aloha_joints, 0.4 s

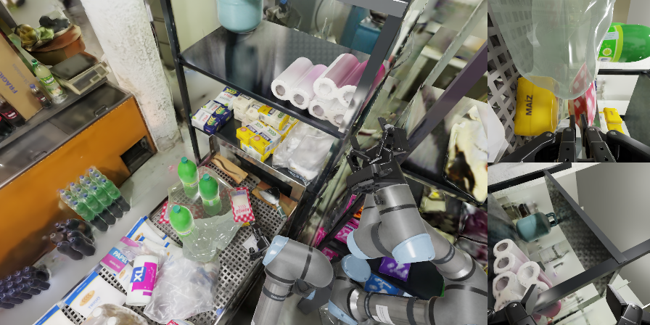R joints 104 -122 92 -170 -145 -82, 239 -281 866, 72 -66 19, -41 -19 89, 88. L joints 19 -36 124 -261 -40 -96, 495 -157 96, 93 -36 -8, 7 -3 100, 10. Camera 178 274 1341, 38 -45 -81, -76 -65 0
[0.324, -0.621, 2.157, -4.548, -0.705, -1.672, 0.11, 1.811, -2.131, 1.606, -2.961, -2.529, -1.436, 1.00]

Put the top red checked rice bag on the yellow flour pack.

[0.314, -0.615, 2.167, -4.575, -0.694, -1.664, 0.00, 1.811, -2.131, 1.606, -2.961, -2.529, -1.436, 1.00]
